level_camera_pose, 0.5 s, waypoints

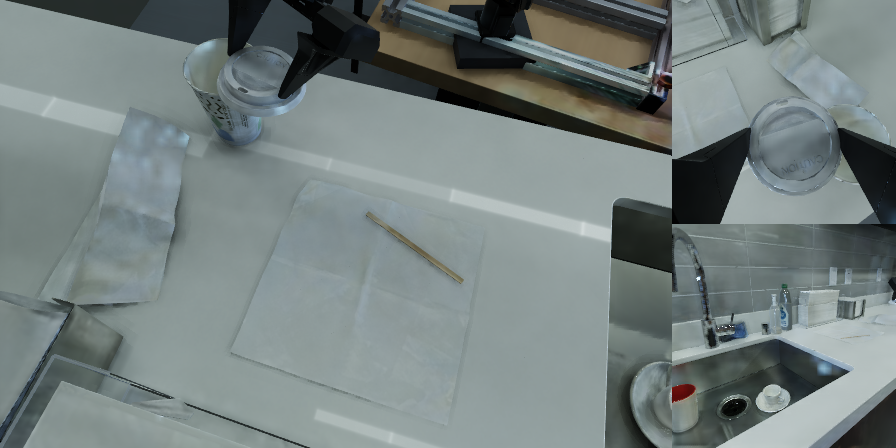R -69 363 366, -46 76 -46, -70 0 71, 73. Camera 516, 1 89 46, 100 -2 0
R483591341454576454430500571073

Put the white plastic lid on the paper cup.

R471586353448575460439500579070
